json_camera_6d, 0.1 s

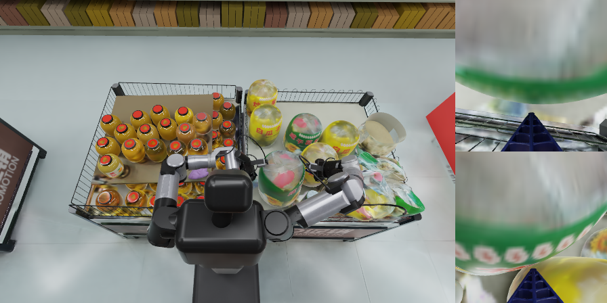R 449 107 1329, -51 10 85, 15 -97 20, 0. L 165 136 1339, 57 34 75, 14 86 -49, 0. Camera 1480, 0 -49 -87
{"right": {"position": [0.449, 0.107, 1.329], "rotation": [-0.845, -0.228, -0.483, 0.147, -0.969, 0.201], "gripper": 0.000}, "left": {"position": [0.165, 0.136, 1.339], "rotation": [0.813, -0.379, -0.441, 0.137, 0.862, -0.488], "gripper": 0.000}}

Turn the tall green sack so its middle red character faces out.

{"right": {"position": [0.447, 0.094, 1.335], "rotation": [-0.850, -0.196, -0.489, 0.119, -0.976, 0.185], "gripper": 0.000}, "left": {"position": [0.169, 0.139, 1.337], "rotation": [0.814, -0.379, -0.441, 0.136, 0.861, -0.490], "gripper": 0.000}}
